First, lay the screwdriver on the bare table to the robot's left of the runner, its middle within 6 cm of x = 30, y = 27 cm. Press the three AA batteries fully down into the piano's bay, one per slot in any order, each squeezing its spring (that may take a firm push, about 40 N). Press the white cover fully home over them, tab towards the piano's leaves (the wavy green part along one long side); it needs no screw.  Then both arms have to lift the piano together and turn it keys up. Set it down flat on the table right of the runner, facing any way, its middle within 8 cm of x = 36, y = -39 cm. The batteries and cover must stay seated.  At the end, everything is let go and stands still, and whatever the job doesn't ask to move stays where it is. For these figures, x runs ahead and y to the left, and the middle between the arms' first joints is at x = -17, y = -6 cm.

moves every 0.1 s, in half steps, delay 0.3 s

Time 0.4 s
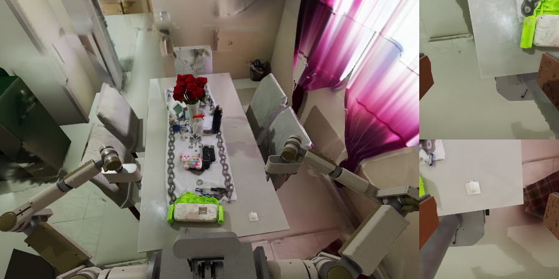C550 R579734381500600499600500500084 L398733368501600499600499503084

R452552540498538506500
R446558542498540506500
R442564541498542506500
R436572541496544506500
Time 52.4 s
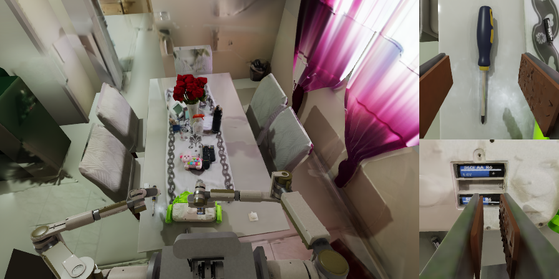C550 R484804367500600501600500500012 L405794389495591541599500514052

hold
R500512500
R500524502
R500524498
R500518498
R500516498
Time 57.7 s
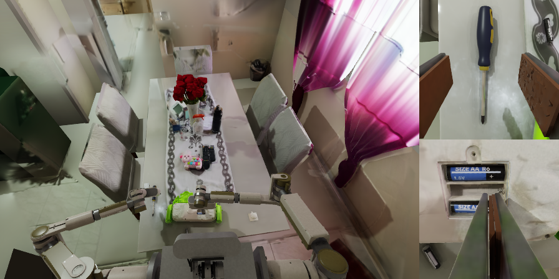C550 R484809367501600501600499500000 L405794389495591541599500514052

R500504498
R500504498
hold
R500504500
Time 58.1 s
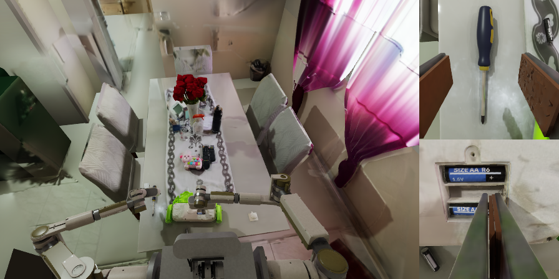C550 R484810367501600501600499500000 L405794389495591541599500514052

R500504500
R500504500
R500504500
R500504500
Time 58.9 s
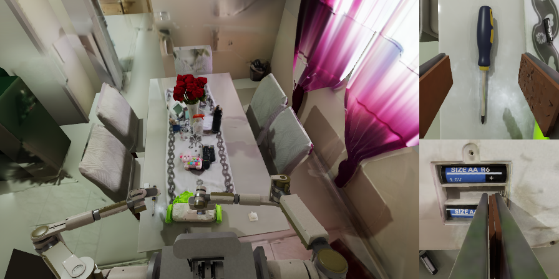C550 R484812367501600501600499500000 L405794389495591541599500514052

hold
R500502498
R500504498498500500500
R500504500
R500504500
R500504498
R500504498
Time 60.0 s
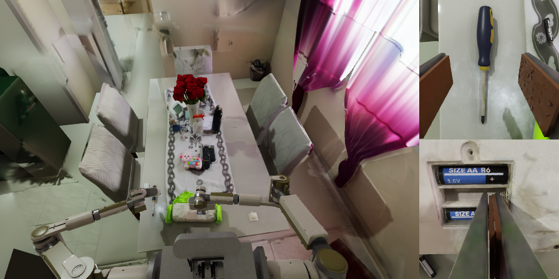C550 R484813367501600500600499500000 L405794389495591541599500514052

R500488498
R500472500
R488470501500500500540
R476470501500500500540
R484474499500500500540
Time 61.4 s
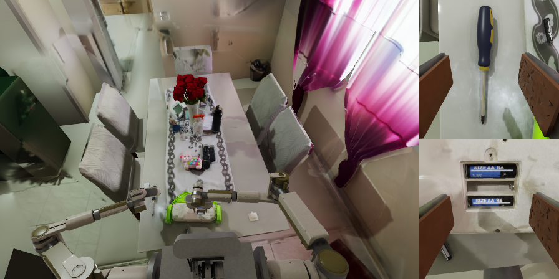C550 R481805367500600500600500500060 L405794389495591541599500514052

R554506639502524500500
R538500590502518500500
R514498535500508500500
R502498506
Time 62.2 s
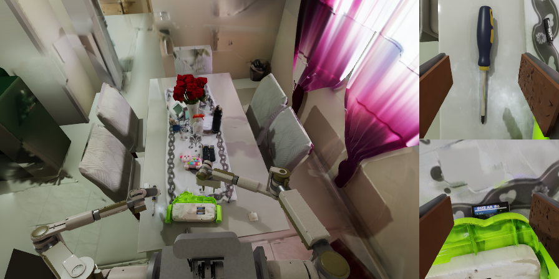C550 R493808401501600500598499479060 L405794389495591541599500514052

R498524494500492500500
R496528492500490500500
R496528492500490500500
R496528492500492500500
R496522492500494500500
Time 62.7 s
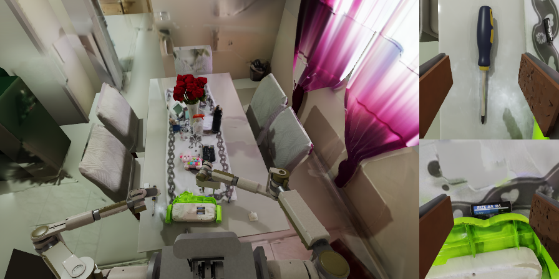C550 R492811400501600500599499483060 L405794389495591541599500514052

R498524492
R498526492
R498524492
R500520494
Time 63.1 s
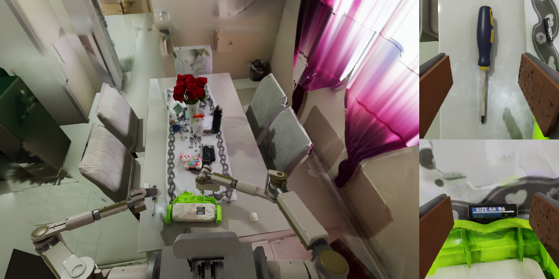C550 R492816399501600500599499489060 L405794389495591541599500514052

R500520494
R498516494
R500512494
R500506498500500500479
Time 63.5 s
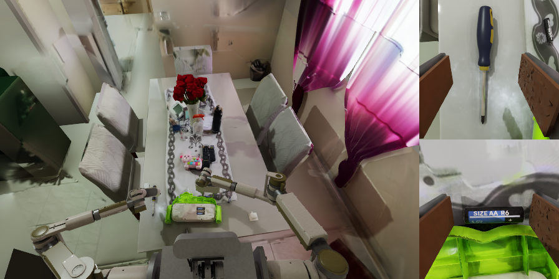C550 R492820398501600500599499489060 L405794389495591541599500514052

R500502500500500500479
R500500500500500500491
R500500500500500500491
R500500500500500500491
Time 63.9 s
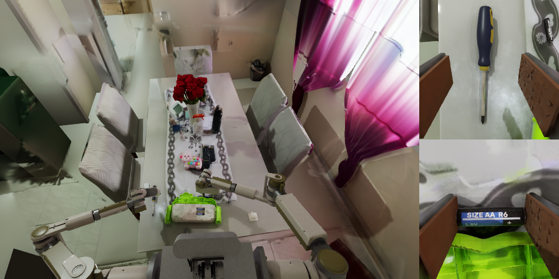C550 R491823397501600500599499489050 L405794389495591541599500514052

R500496506
R501494512
R501480514
R501464514
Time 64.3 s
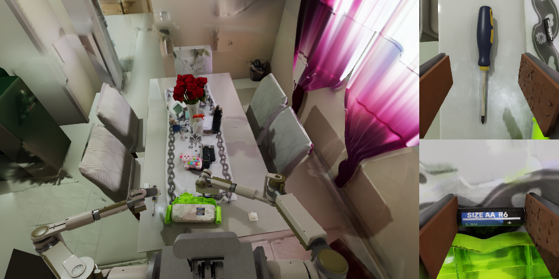C550 R492823397501600500599499489050 L405794389495591541599500514052

R502450510
R502444504
R500442504
R500442504
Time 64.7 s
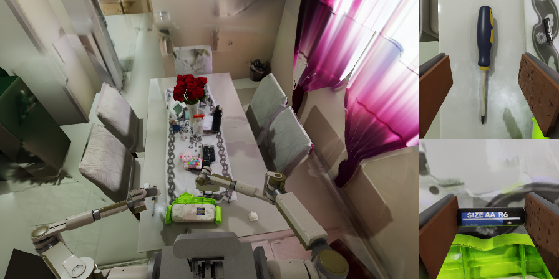C550 R492818400501600501599499489050 L405794389495591541599500514052

R500464504
R500490502
hold
hold
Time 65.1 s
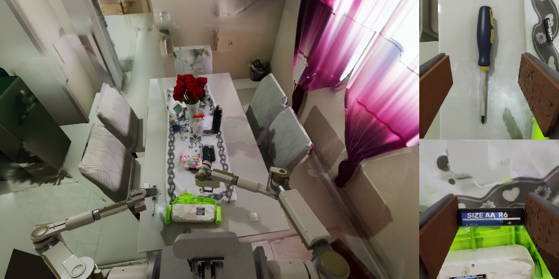C550 R492807400501600501599499489050 L405794389495591541599500514052

hold
R482504463498496500490
R447512381498486498490
R428512326500480500490
R441504353500484504490
R475500435500492502490
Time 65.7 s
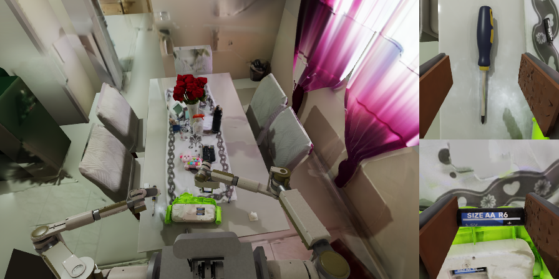C550 R491806398501600501599499489050 L405794389495591541599500514052

R497502488
hold
hold
hold
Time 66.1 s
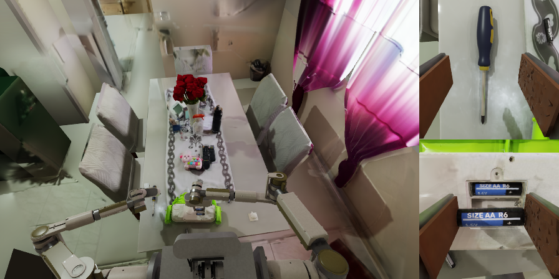C550 R479807370500600500600500500050 L405794389495591541599500514052

R498508498
R498522496500502500490
R498526494
R500514494
R500502496
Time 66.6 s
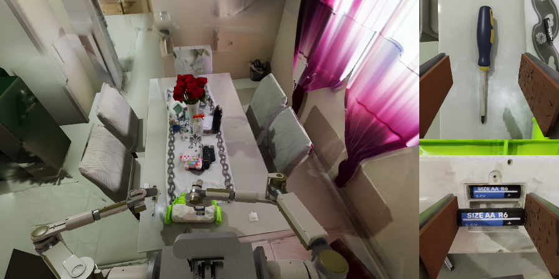C550 R479809371501600501600499500050 L405794389495591541599500514052

hold
hold
hold
R498500500
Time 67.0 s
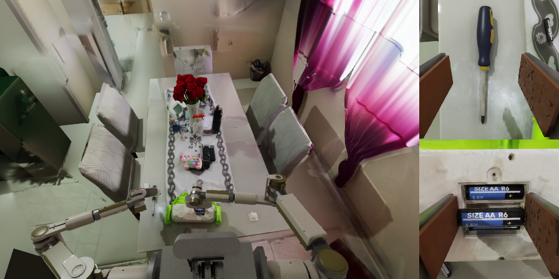C550 R480811370501600500600499499050 L405794389495591541599500514052

R494500498
R494498498
hold
hold
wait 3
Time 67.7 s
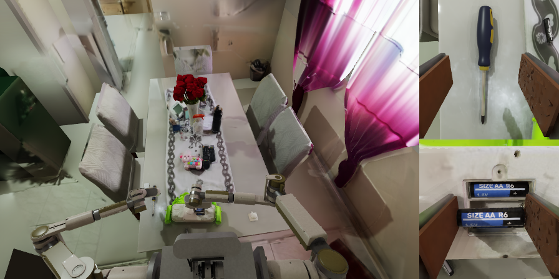C550 R479811369501600500600499499050 L405794389495591541599500514052

R500502500
hold
hold
hold
R500502500500500500514
R500502500500500500507
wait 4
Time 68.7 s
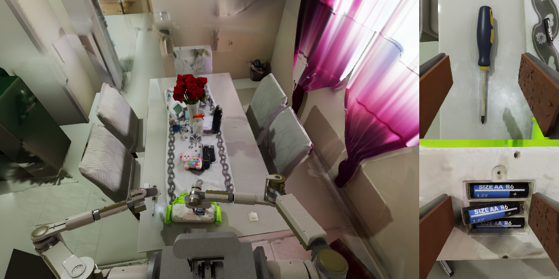C550 R479811369501600500600499499059 L405794389495591541599500514052

hold
R500482500
R500464500
R500474504
R500492502
hold
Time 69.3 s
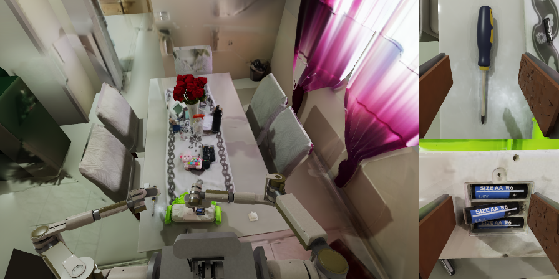C550 R478809370501600501600499499057 L405794389495591541599500514052

hold
hold
R492502494500500500473
R485504485500500500473
R490504490500500500461
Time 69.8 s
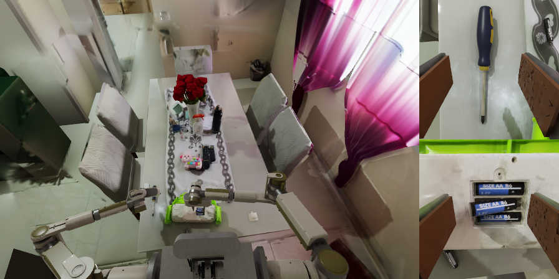C550 R478806370500600501600500499057 L405794389495591541599500514052

R496502496500500500467
R500500500500500500489
hold
hold
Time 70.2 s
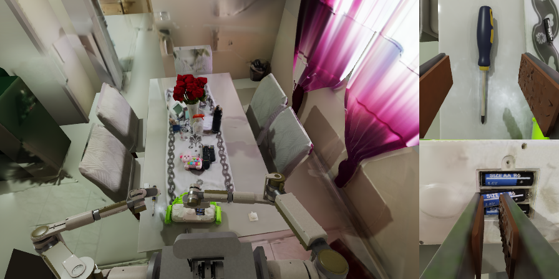C550 R476807368500600500600500499005 L405794389495591541599500514052

hold
R500508500
R500514500
R500512500
R500510500
R502508498
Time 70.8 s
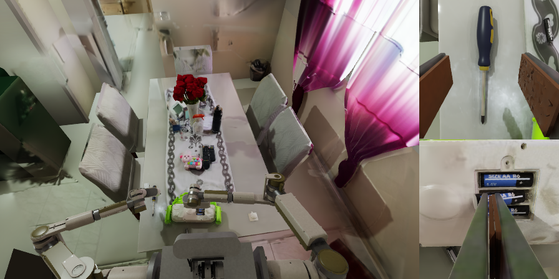C550 R477808368501600501600499499000 L405794389495591541599500514052

R506506498
R506504498
R506504500
R508504500
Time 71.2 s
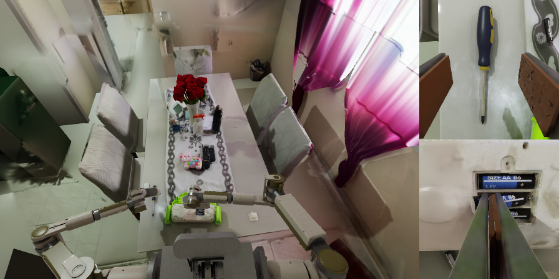C550 R477809368501600501600499500000 L405794389495591541599500514052

R508504498
R508504500
R508504500
R508506500
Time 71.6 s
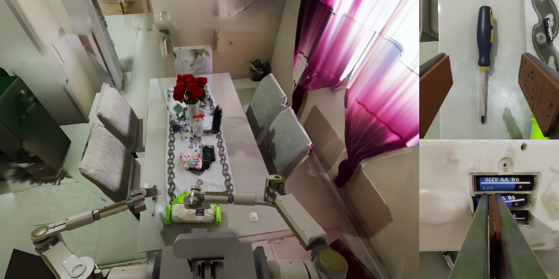C550 R477810368500600502600500500000 L405794389495591541599500514052

R506506500
R506504498
R508502500
R508504500
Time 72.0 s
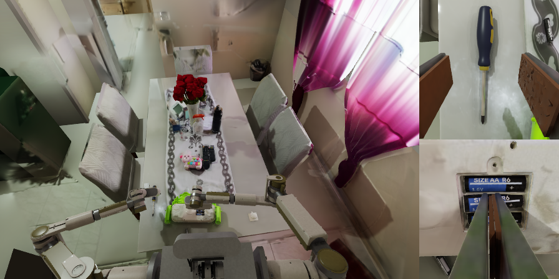C550 R479812368500600501600500499000 L405794389495591541599500514052

R506504500
R506504500
R506504500
R504504500
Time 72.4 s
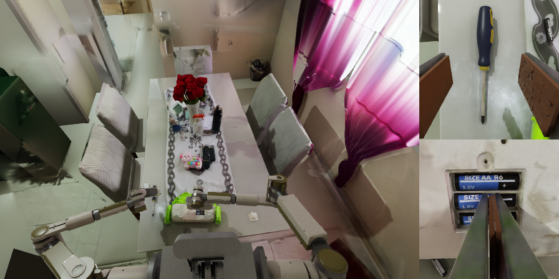C550 R481812368501600500600499499000 L405794389495591541599500514052

R502504500
R502504500
R500504500
R500488500
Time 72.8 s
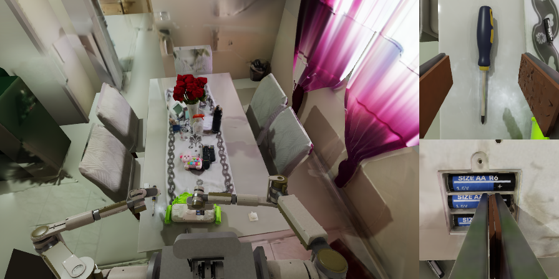C550 R482813367501600500600499499000 L405794389495591541599500514052

R500472500
R494468502500500500540
R486470501500500500540
R492474504500500500540
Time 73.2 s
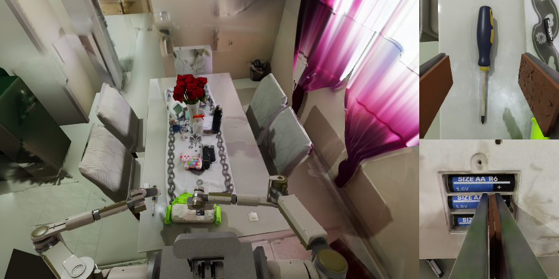C550 R482812368501600501600499499000 L405794389495591541599500514052

R498476502500500500530
R500488500502500500517
hold
hold
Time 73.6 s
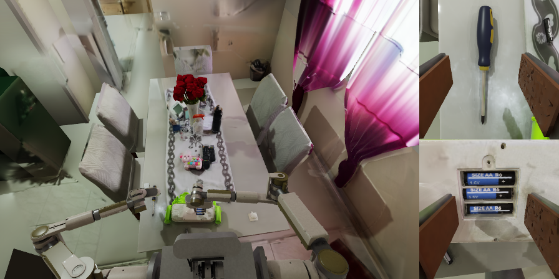C550 R480806368501600500600499499059 L405794389495591541599500514052

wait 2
R510498500500512500500
R520496501500522500500
R526498499500526500500
R528498499500528500500
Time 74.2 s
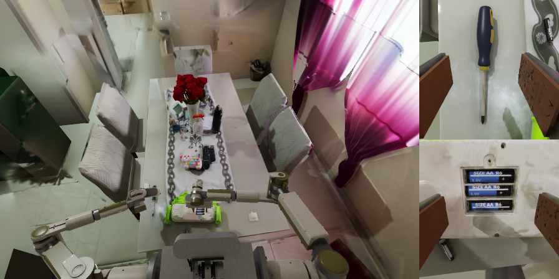C550 R480805368500600501600500499069 L405794389495591541599500514052

R524498501500520500500
R524498501500520500500
R526498499500526500500
R522498499500522500500
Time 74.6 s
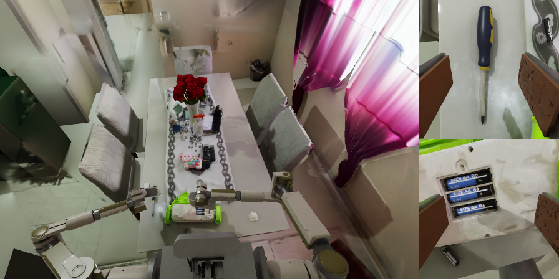C550 R485804368500600501598500478069 L405794389495591541599500514052

R522500499500522500500
R526500499500526500500
R524498499500522500500
R524498499500522500500
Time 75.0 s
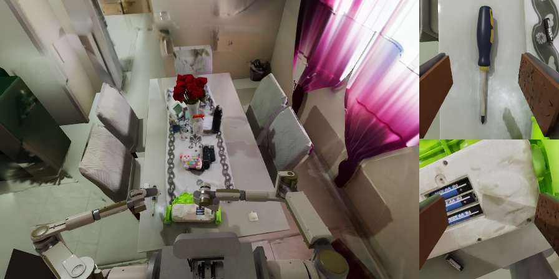C550 R490804368501600501593500464069 L405794389495591541599500514052

R526500499500526500500
R524500501500522500500
R524500501500522500500
R526500499500526500500
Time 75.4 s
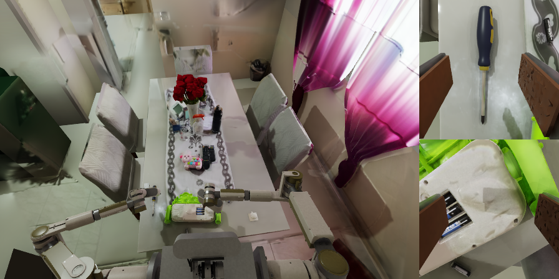C550 R495804367501600501585500447069 L405794389495591541599500514052

R522500499500520500500
R522500499500522500500
R526500499500526500500
R524500499500522500500
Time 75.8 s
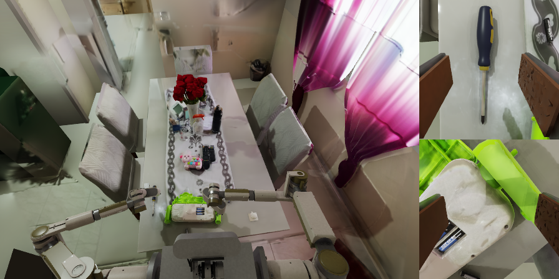C550 R501804367501600501572500431069 L405794389495591541599500514052

R522500499500522500500
R526502499500526500500
R524502501500522500500
R522502499500522500500
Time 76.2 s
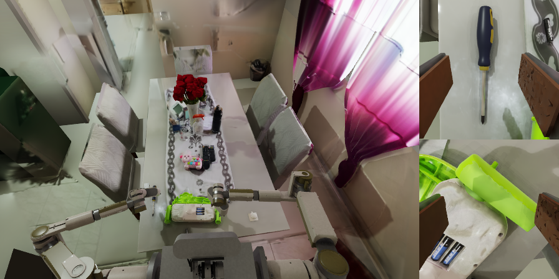C550 R506803367501600501558500419069 L405794389495591541599500514052

R526502499500526500500
R522500499500520500500
R524502499500522500500
R528502499500526500500
